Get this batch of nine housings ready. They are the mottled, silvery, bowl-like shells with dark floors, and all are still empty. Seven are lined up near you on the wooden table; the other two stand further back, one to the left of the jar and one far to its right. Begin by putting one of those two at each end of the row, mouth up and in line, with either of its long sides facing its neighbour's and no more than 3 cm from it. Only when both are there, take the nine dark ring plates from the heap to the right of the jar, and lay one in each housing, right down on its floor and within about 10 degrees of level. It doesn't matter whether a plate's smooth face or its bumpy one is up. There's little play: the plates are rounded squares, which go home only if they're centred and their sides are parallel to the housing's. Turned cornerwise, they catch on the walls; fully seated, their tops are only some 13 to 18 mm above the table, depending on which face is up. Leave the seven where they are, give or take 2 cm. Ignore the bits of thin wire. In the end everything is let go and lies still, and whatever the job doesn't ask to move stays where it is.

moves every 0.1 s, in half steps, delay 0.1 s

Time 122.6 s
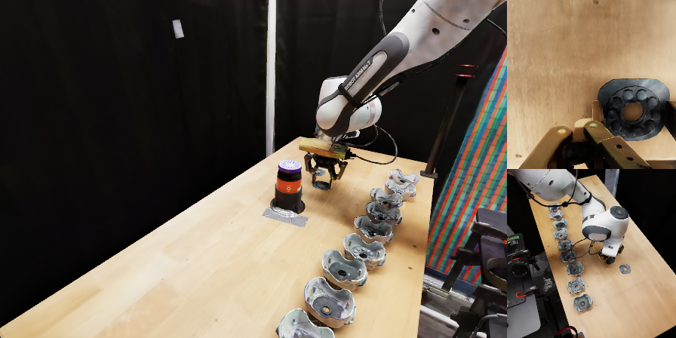C527 R558609438500600500416500554055e612471362

R501484498498498499485
R501466498498496499485
R502430492498484499490
R506396487498472499490
R525390436499458497490
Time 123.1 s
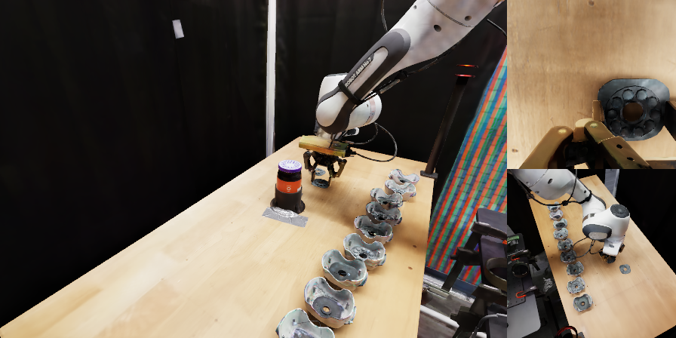C527 R557606438499600501414499551055e613469361

R544398384498448496490
R558426331499440495490
R558448299499438495490
R546462289499436497490
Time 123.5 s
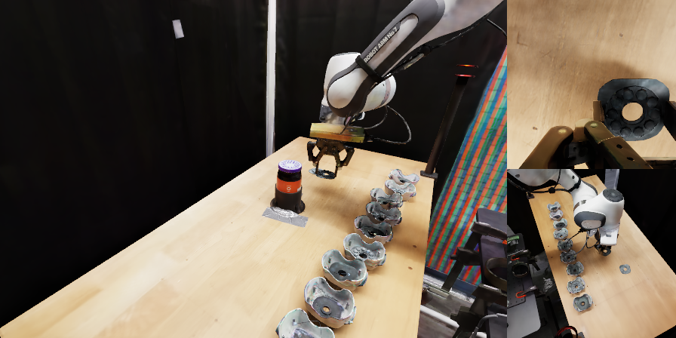C527 R558593426499600500404499528055e620458354

R539468290501434498490
R524470297500434500490
R514468303502436501490
R497474311502436501490
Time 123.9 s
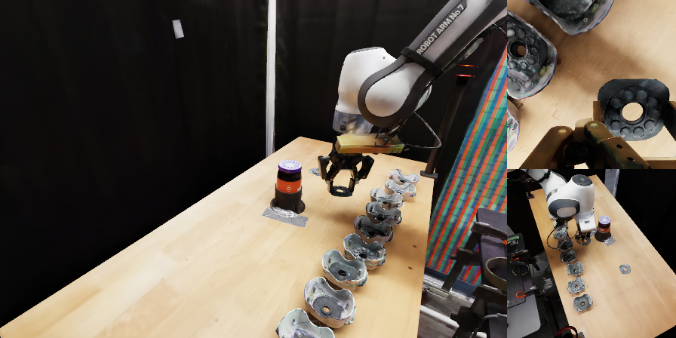C527 R559590395500600499400500495055e629448343

R484478317502436501490
R470490325503436499490
R458500334504436500490
R443512344504436500490
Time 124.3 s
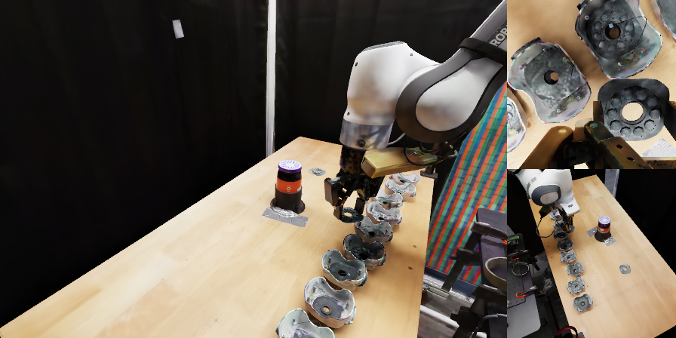C527 R554588366500600498407500464055e633444335

R431522351504436500490
R424530367504438500490
R416536379504442500490
R419538402504450498490
